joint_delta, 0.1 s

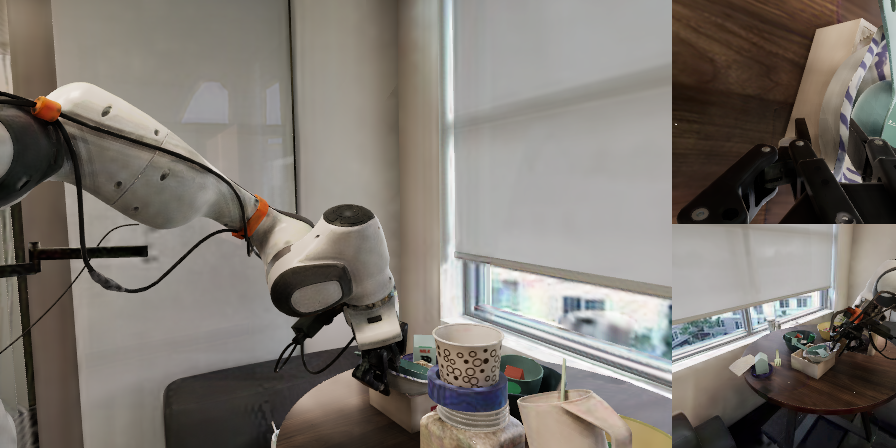R joints -1 -6 8 -132 29 148 53, 584 106 84, 37 30 -88, 83 31 46, 31. Camera 162 -555 412, 44 89 -7, 89 -45 -2

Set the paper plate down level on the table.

R504498503490509527486499
